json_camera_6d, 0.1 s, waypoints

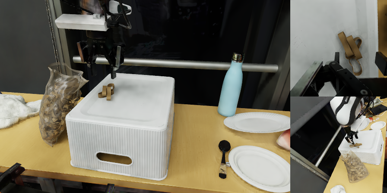R -128 -68 612, -1 89 45, -95 -15 29, 63. Camera 443, 1 -89 -45
{"arm": {"position": [-0.128, -0.068, 0.612], "rotation": [-0.325, 0.419, -0.848, -0.946, -0.154, 0.286], "gripper": 0.063}}

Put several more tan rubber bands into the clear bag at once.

{"arm": {"position": [-0.125, -0.034, 0.629], "rotation": [-0.337, 0.416, -0.845, -0.941, -0.161, 0.297], "gripper": 0.064}}
